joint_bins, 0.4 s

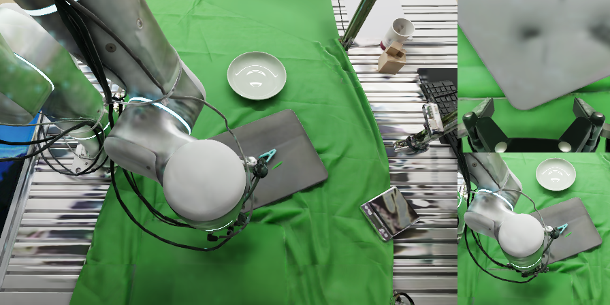R joints -16 -19 -3 144 2 73 -107, 326 -232 18, -1 1 -100, 100 -7 -1, 93. Camera 363 -315 726, -1 37 -93, 100 1 -1

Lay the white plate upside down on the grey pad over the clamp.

130 143 126 128 126 113 131 136
